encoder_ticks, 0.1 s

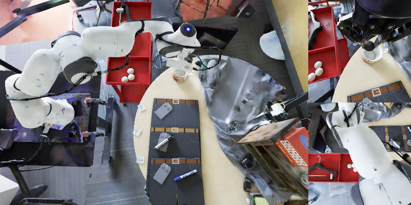R joints 30 49 -12 -71 11 120 -58, 701 284 153, 1 1 -100, 96 -29 0, 38. Camera 559 -212 1197, 0 24 -97, 100 0 0
2389,2610,1913,1235,2177,3408,1387,38

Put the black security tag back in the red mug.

2373,2697,1906,1345,2183,3376,1424,20
